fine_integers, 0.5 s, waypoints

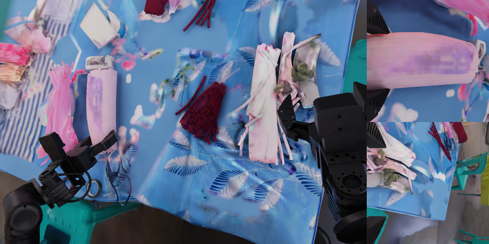R 484 -230 155, 80 14 -59, 16 -99 -1, 108. L 405 408 27, 61 13 -78, 21 -98 0, 85. Camera 302 -197 720, 19 41 -89, 7 -91 -40
48435,-22953,15480,-27179,-2145,-13865,10780,40479,40750,2732,-28856,-3103,-10135,8520

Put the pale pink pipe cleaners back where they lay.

48435,-22953,15480,-27179,-2145,-13865,10780,42076,37519,10580,-28753,-3022,-10375,4386
